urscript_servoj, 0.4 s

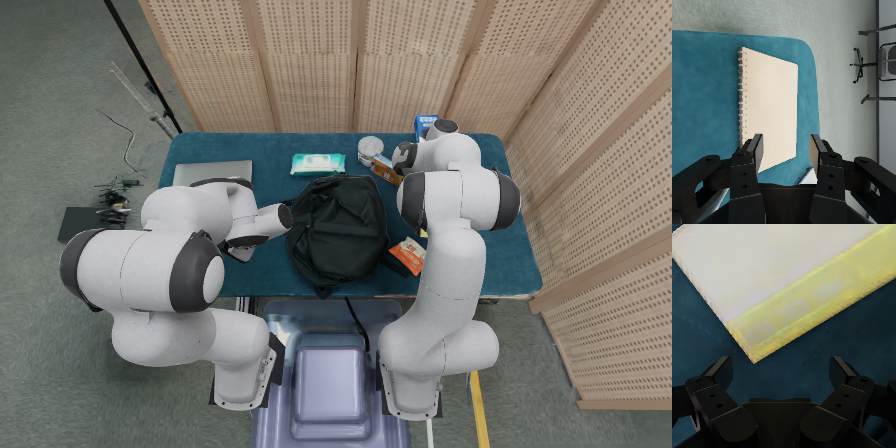R joints 5 30 -11 -115 9 144 70, 598 -316 52, -1 -1 -100, -80 60 0, 85. L joints -4 -9 -1 -164 68 121 82, 306 382 131, -1 80 -60, 13 60 79, 42. Camera -128 -40 1134, 46 3 -89, 5 -100 -1
servoj([0.0829, 0.5167, -0.1946, -2.0135, 0.1512, 2.5085, 1.2179]) # right
rq_move(1) # right
servoj([-0.0724, -0.1607, -0.0162, -2.8707, 1.1788, 2.1168, 1.4285]) # left
rq_move(130) # left

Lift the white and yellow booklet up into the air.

servoj([0.0556, 0.6221, -0.1883, -1.8806, 0.1768, 2.4880, 1.2354]) # right
rq_move(0) # right
